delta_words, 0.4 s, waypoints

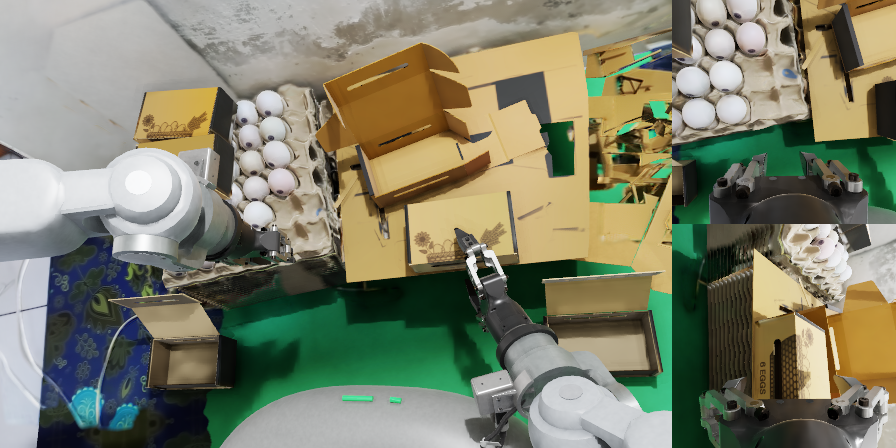R -78 798 244, -39 47 79, -1 -86 51, 97. L -323 720 239, 1 100 8, 100 -1 -3, 36. Camera 1006, -30 89 35, 95 32 0

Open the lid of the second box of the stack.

R left 1 up 1 away 1 tipaway 0 open 1 L away 1 tipaway 0 close 10
